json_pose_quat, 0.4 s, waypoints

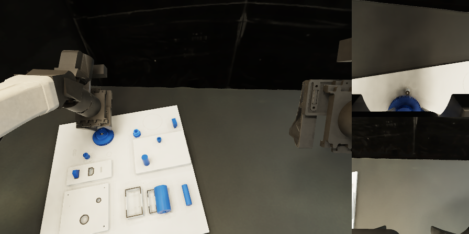R 336 -250 218, 73 -1 -68, -1 -100 0, 73. L 457 224 42, 43 2 -90, 7 -100 1, 42. Camera 131 -18 539, 59 5 -80, 3 -100 -3
{"right": {"position": [0.336, -0.250, 0.218], "rotation": [0.003, 0.917, -0.004, 0.400], "gripper": 0.073}, "left": {"position": [0.457, 0.224, 0.042], "rotation": [0.003, -0.975, -0.034, -0.221], "gripper": 0.042}}

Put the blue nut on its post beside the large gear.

{"right": {"position": [0.336, -0.250, 0.217], "rotation": [0.003, 0.917, -0.004, 0.399]}, "left": {"position": [0.459, 0.178, 0.063], "rotation": [-0.010, -0.974, 0.000, -0.227], "gripper": 0.028}}
